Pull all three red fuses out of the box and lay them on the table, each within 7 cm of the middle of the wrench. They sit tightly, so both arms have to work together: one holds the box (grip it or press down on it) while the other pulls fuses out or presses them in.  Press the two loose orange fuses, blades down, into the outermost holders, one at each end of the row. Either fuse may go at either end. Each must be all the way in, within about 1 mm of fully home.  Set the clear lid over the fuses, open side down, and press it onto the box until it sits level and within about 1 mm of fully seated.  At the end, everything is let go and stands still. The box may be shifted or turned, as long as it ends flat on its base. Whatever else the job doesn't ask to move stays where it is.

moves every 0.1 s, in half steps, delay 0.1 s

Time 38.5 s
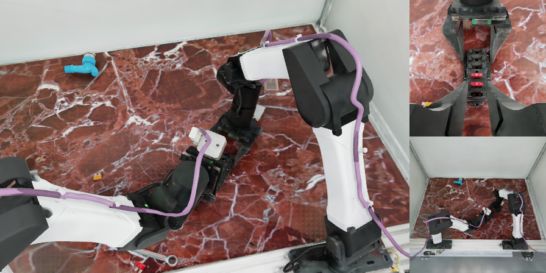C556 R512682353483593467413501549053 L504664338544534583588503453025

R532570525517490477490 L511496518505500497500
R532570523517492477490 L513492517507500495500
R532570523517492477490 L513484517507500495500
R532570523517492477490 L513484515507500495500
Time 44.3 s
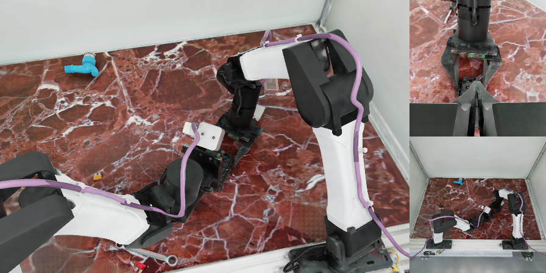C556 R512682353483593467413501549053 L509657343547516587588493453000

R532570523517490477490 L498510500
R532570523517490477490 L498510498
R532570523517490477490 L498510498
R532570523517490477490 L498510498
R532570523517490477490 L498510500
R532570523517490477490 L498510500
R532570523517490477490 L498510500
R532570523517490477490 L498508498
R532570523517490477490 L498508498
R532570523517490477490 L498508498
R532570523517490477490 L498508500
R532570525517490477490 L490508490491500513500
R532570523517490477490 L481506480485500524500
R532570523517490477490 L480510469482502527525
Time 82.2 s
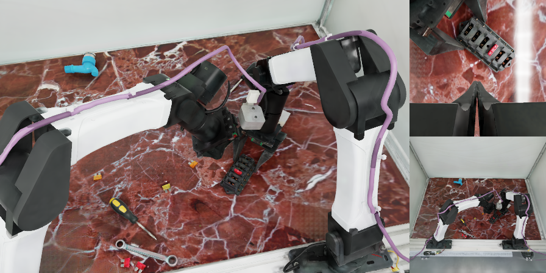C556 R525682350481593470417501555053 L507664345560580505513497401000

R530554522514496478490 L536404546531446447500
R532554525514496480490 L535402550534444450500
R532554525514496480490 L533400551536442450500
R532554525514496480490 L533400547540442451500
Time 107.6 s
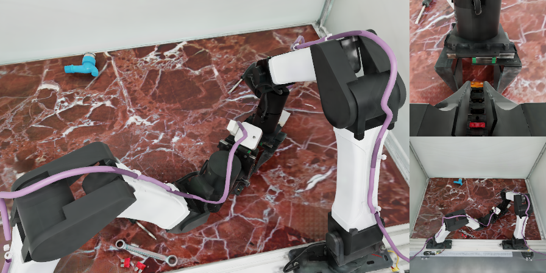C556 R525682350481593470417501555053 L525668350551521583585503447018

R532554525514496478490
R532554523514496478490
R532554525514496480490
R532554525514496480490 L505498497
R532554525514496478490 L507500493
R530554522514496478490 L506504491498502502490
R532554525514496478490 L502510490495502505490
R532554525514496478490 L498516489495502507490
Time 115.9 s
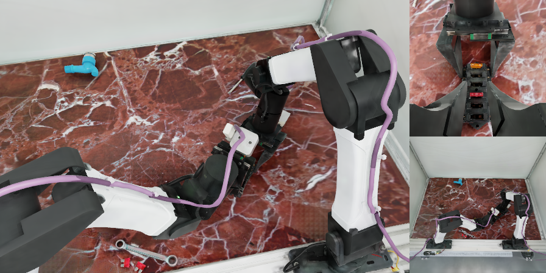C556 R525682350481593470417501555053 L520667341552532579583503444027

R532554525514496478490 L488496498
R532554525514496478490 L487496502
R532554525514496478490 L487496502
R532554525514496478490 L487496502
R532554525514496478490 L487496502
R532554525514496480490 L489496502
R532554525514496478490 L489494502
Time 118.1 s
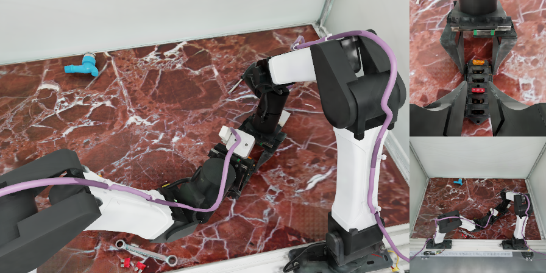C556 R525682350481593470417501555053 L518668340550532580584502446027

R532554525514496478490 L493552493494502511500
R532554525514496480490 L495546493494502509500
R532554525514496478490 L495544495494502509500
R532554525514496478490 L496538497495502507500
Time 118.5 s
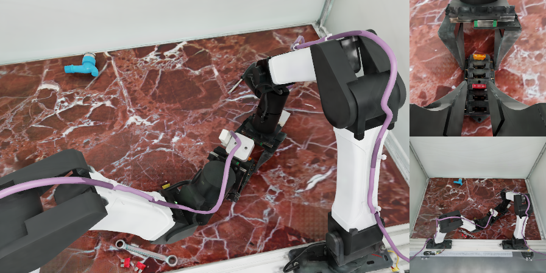C556 R525682350481593470417501555053 L518670340550533580584503446027

R532554525514496478490 L496534497495502505500
R532554525514496478490 L496532497495502505473
R532554525514496478490 L498532498497502506473
R532554525514496478490 L496530499496500507483
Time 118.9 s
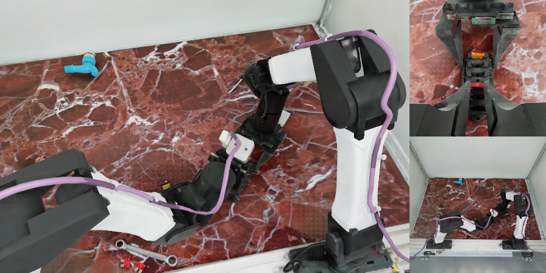C556 R525682350481593470417501555053 L519671339551533579584502445000

R532554525514496478490 L492528500496500507500
R532554525514496480490 L492528500496500509500
R532554525514496478490 L492528498496500509500
R532554525514496478490 L503486507505500497500
R532554525514496478490 L513444515511498484500
R532554525514496478490 L515430517514498480500
R532554525514496478490 L519418520517498475500
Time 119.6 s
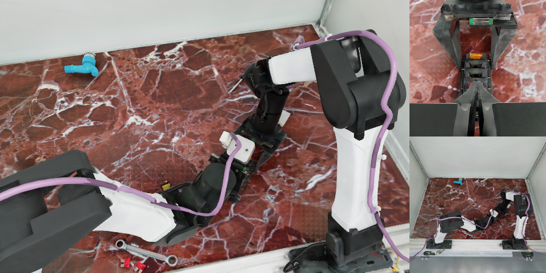C556 R525682350481593470417501555053 L519670340552532580584501445000

R532554525514496478490 L519416520517498475500
R532554525514496480490 L517418520515498476500
R532554525514496478490 L515422517514498478500
R532554525514496478490 L515424517514498480500
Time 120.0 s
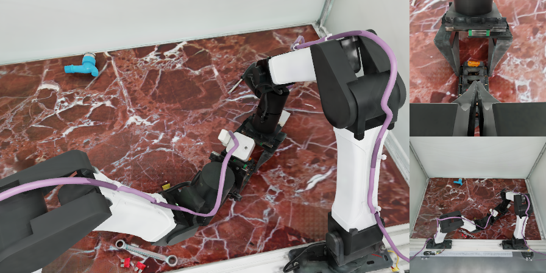C556 R525682350481593470417501555053 L520667340553528580584499445000

R532554525514496478490 L515422517514498480500
R532554525514496478490 L515422519514496480500
R532554525514496478490 L515420519514496480500
R532554525514496478490 L517418520514496480500
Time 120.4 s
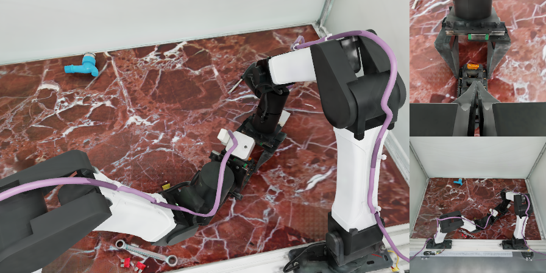C556 R525682350481593470417501555053 L521666341553526581584498445000

R532554525514496478490 L517420520514498480500
R532554525514496478490 L517420518512498480500
R532554525514496478490 L515422517512498482500
R532554525514496480490 L515424517512498482500
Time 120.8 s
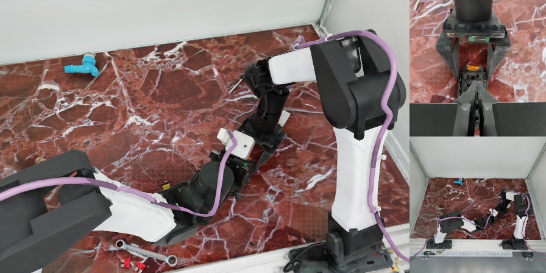C556 R525682350481593470417501555053 L521666341553525581584498446000

R532554525514496478490 L515424517512498482500
R532554525514496478490 L515424517512498482500
R532554525514496480490 L513430515511498484500
R532554525514496478490 L508450512509498487500
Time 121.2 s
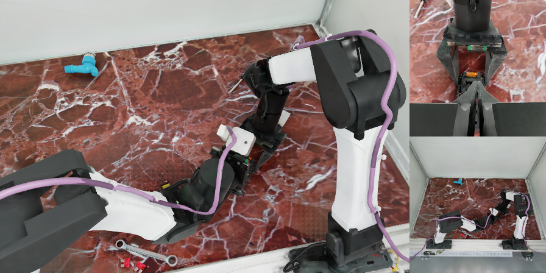C556 R525682350481593470417501555053 L523659342554519582584495446000

R532554525514496478490 L501480506505498495500
R532554525514496478490 L498506502
R532554525514496478490 L496514499
R532554525514496478490 L498516498
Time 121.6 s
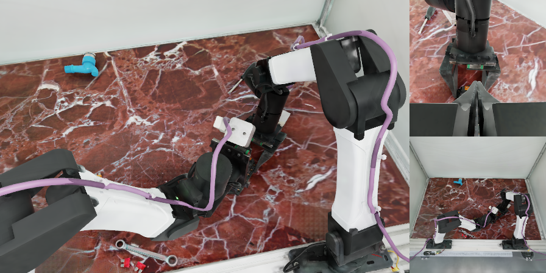C556 R525682350481593470417501555053 L523654343554514583584493447000

R532554525514496478490 L498516498
R532554525514496478490 L498516498
R532554525514496478490 L498516498
R532554525514496480490 L498514498
R532554525514496478490 L498514498
R532554525514496478490 L498514498
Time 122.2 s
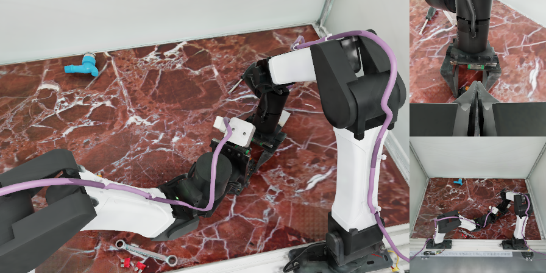C556 R525682350481593470417501555053 L523654343554514583584493447000

R532554525514496478490 L498514498
R532554525514496478490 L498514498
R532554525514496478490 L498510498
R532554525514496478490 L498506498
R532554525514496478490
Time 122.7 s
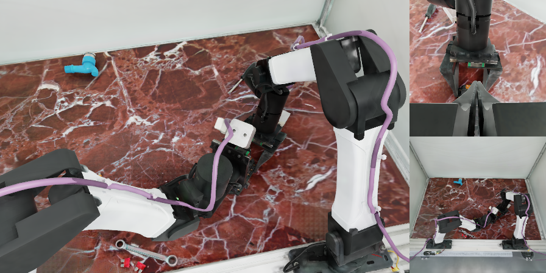C556 R525682350481593470417501555053 L523656343554515583584494447000

R532554525514496478490
R532554525514496478490
R532554525514496478490 L489502492492502511500
R532554525514496478490 L480500488486504522500
R532554525514496478490 L471510484482504527525
R532554525514496478490 L466504485485502526525
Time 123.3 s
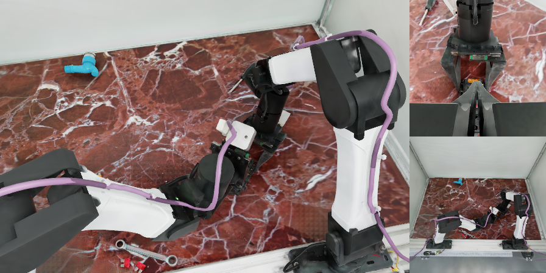C556 R525682350481593470417501555053 L521659342552524582585499447003

R532554525514496478490 L472500488488502520522
R532554525514496478490 L480504490489504514500
R532554525514496478490 L491506494495502507500
R532554525514496478490 L501498496
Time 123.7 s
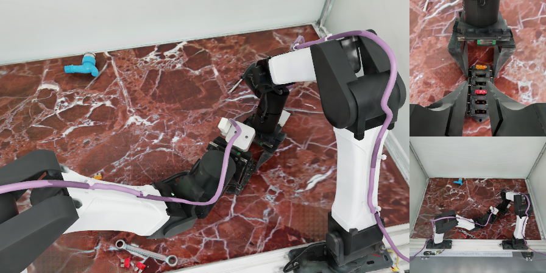C556 R525682350481593470417501555053 L517662341549533581585504447025

R532554525514496478490 L509494498501502494500
R532554525514496478490 L511496498501502494500
R532554525514496478490 L511502498
R532554525514496478490 L511510496500502498500
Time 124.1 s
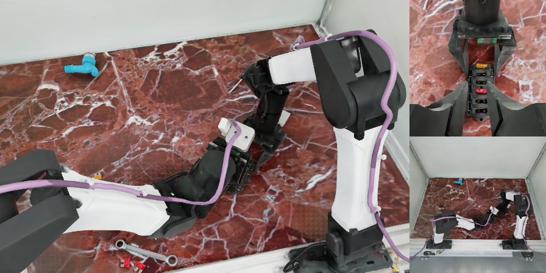C556 R525682350481593470417501555053 L517662341550532581585503447025

R532554525514496478490 L509514494
R532554525514496478490 L507508495
R532554525514496478490 L507500495
R532554525514496478490 L507496495
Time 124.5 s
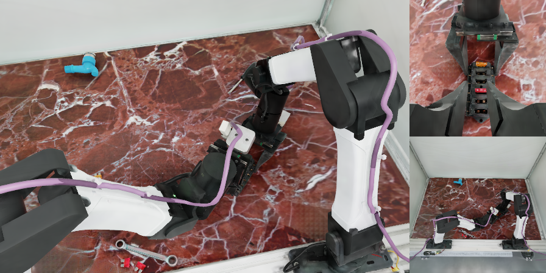C556 R525682350481593470417501555053 L518664341549533581585503447025

R532554525514496478490 L507496495
R532554525514496478490 L507496495
R532554525514496480490 L507496495
R532554525514496478490 L507498495
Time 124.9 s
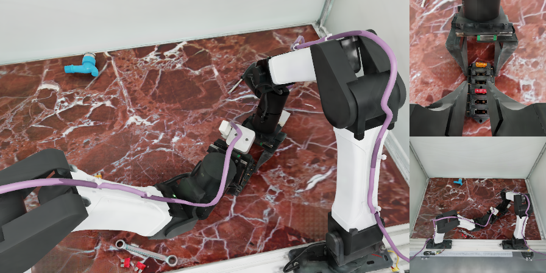C556 R525682350481593470417501555053 L518664341550532581585503447025

R532554525514496478490 L505498495
R532554525514496478490 L505498497
R532554525514496478490
R532554525514496478490
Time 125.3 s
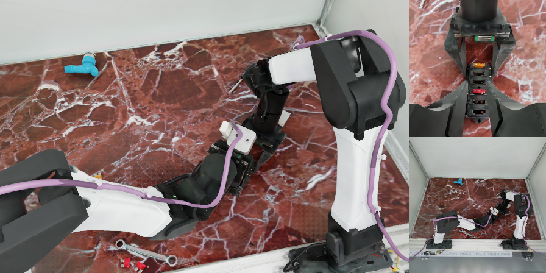C556 R525682350481593470417501555053 L518663341550532581584503446025

R532554525514496478490
R532554525514496478490 L502504500
R532554525514496478490 L504510501500500498500
R532554525514496478490 L504516501
R532554525514496478490 L504522499
R532554525514496478490 L502524498
R532554525514496478490 L502522498
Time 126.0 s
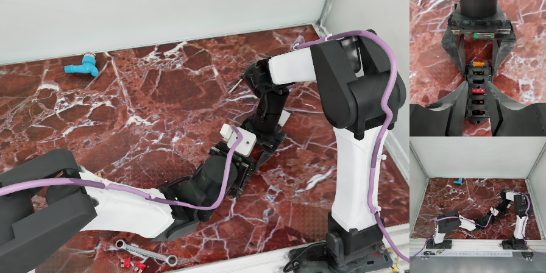C556 R525682350481593470417501555053 L519666341550532581584503446025

R532554525514496478490 L502514498
R532554525514496478490 L500512498
R532554525514496478490 L500512498
R532554525514496478490 L500514500
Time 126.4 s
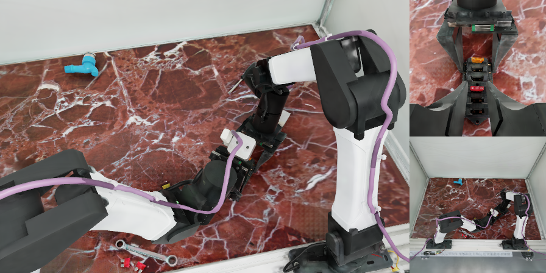C556 R525682350481593470417501555053 L519669340551531580584503446025

R532554525514496478490 L500516500
R532554525514496478490 L498514500498500502500
R532554525514496478490 L498508500
R532554525514496478490 L498504500
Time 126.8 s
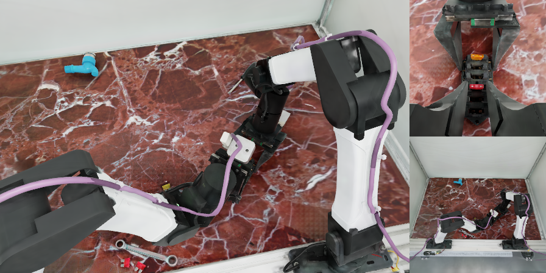C556 R525682350481593470417501555053 L519671340551532580584503446025

R532554525514496478490 L498504500
R532554525514496478490 L498504500
R532554525514496478490 L498504500
R532554525514496478490 L498504500
R532554525514496478490
R532554525514496478490
R532554525514496478490
R532554525514496478490
R532554525514496478490
R532554525514496478490
R532554525514496478490 L500502500500500500475
R532554523514496478490 L500502500500500500475
R532554525514496478490 L500502500500500500484
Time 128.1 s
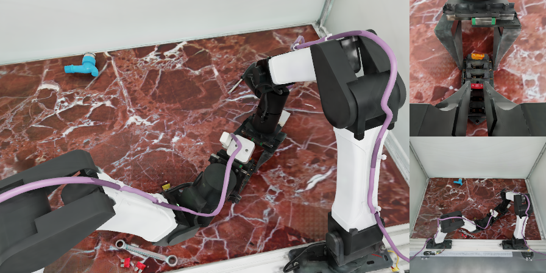C556 R525682350481593470417501555053 L519671340550532580584503446017

R532554525514496478490 L500502500500500500484
R532554525514496478490 L500502500500500500484
R532554525514496478490 L506472503505500493490
R532554525514496478490 L511444508509500483490
R532554525514496478490 L514430511512498480490
R532554525514496478490 L518418514515498474490
R532554525514496478490 L520412514516498472490
R532554525514496478490 L521408516516498472490
R532554525514496478490 L523404517518498471490
R532554525514496478490 L523400517518498469490
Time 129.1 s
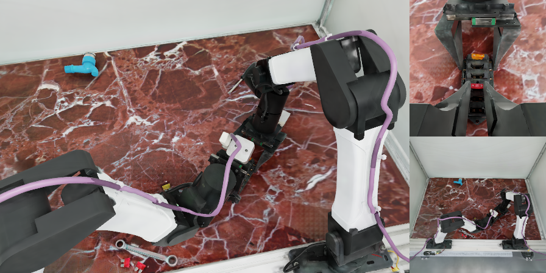C556 R525682350481593470417501555053 L519671340550531580584502446017

R532554525514496478490 L525396519518498469490
R532554525514496478490 L527394520519498467490
R532554525514496478490 L529390520519498467490
R532554525514496478490 L529386520521498465490
R532554525514496478490 L529386520521498465490
R532554525514496478490 L529386520521498465490
R532554525514496478490 L529386520521498465490
R532554525514496478490 L529386520521498465490
R532554525514496478490 L529388520519498467490
R532554525514496478490 L529390520519498467490
R532554525514496478490 L529394520519498467490
R532554525514496478490 L527402520518498469490
R532554525514496478490 L509480508506500491490
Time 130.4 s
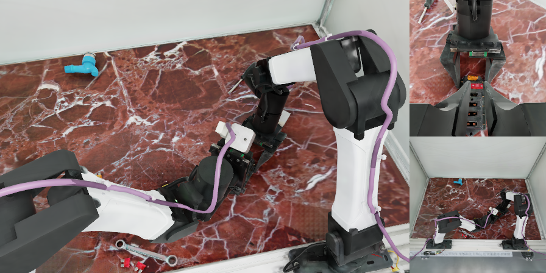C556 R525682350481593470417501555053 L523653343554514583584493446017

R532554525514496478490 L489582496490500520490
R532554525514496478490 L483626491481500533490
R532554525514496478490 L484620489481500533490
R532554525514496478490 L484596489484500528490
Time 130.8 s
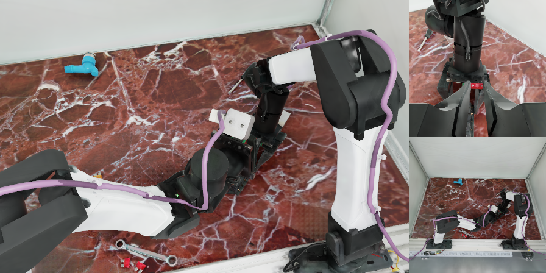C556 R525682350481593470417501555053 L525647344555506583583488446017

R532554525514496478490 L485560493490500520490
R532554525514496478490 L493526496494500511490
R532554525514496478490 L496510499
R532554525514496478490
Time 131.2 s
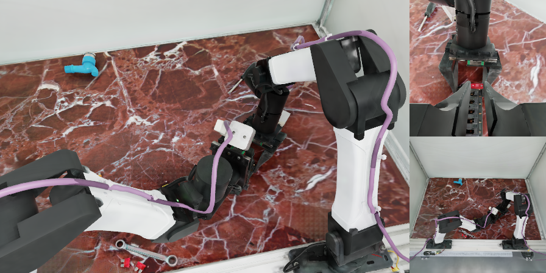C556 R525682350481593470417501555053 L523657343554516583584494447017

R532554525514496478490
R532554525514496478490 L502492500
R532554525514496478490 L502492500
R532554525514496478490 L502492500
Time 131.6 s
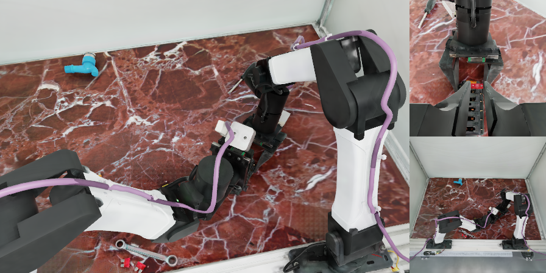C556 R525682350481593470417501555053 L523658343553517583584495447017

R532554525514496478490 L504492501
R532554525514496478490 L502492500
R532554525514496478490 L502492500
R532554525514496478490 L502492500
R532554525514496478490 L483508484493496505490
R532554525514496478490 L461524468485494513490
R532554525514496478490 L444538454478490518490
R532554525514496478490 L432532440473490521490
R532554525514496478490 L432524434472488519490
R532554525514496478490 L424524430471486521490
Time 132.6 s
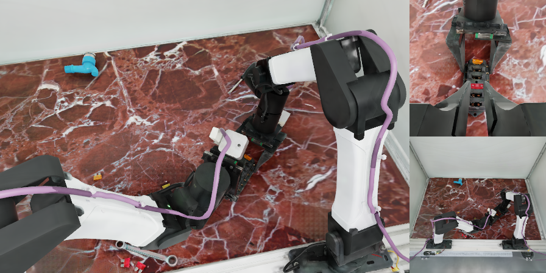C556 R525682350481593470417501555053 L515662335549531582586497449017

R532554525514496478490 L436522443476488518490
R532554525514496478490 L432528442473488521490
R532554525514496478490 L426532439471486523490
R532554525514496478490 L416532428469486524490
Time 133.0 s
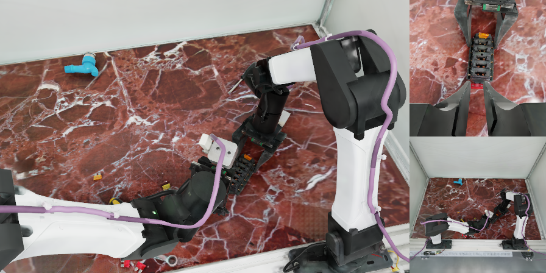C556 R525682350481593470417501555053 L508662328544541580588497452017

R532554525514496478490 L427524437473488521490
R532554525514496478490 L423526436473486521490
R532554525514496478490 L419530433471484523490
R532554525514496478490 L411532423466484526490
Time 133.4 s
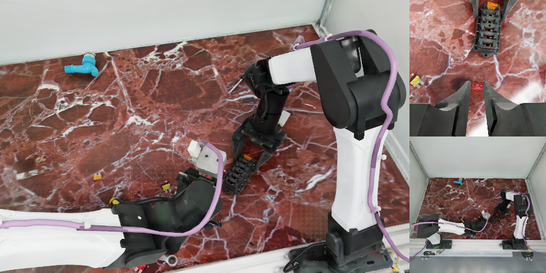C556 R525682350481593470417501555053 L501662318539553575590498456017

R532554525514496478490 L424526438473486523490
R532554525514496478490 L421524438473486523490
R532554525514496478490 L421526436469484522490
R532554525514496478490 L417522425467484524490
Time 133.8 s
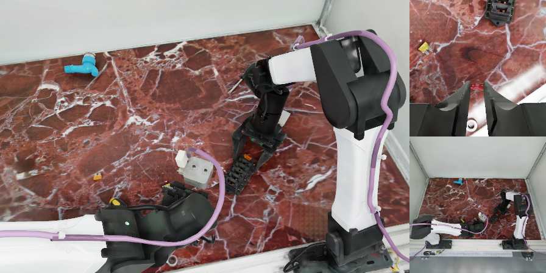C556 R525682350481593470417501555053 L492664309530566569592500460017

R532554525514496478490 L419516417461484521490
R532554525514496478490 L421512413460484519490
R532554525514496478490 L433508424462486515490
R532554525514496478490 L448518435470488508490
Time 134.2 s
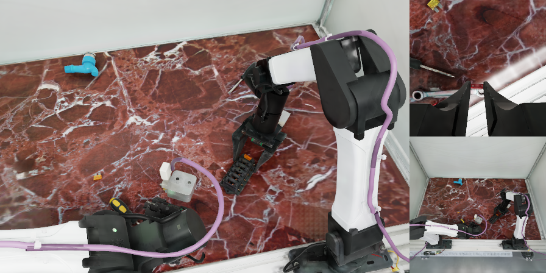C556 R525682350481593470417501555053 L481666297520579558594501466017

R532554525514496478490 L460528445476492506490
R532554525514496478490 L470532455483494503490
R532554525514496478490 L470540466489496506490
R532554525514496478490 L476538477495498505490
